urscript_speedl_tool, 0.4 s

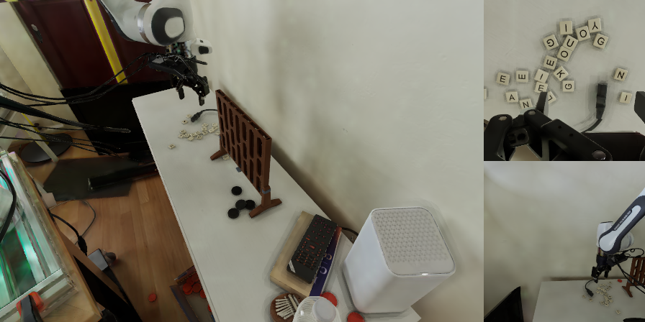R -194 449 785, -2 100 -1, -87 -1 50, 88. Camera 568, -2 69 72, 100 3 0

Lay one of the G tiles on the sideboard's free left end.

speedl(in_tool([0.001, 0.000, 0.016, -0.01, 0.01, 0.01]), a=5)
rq_move(1)
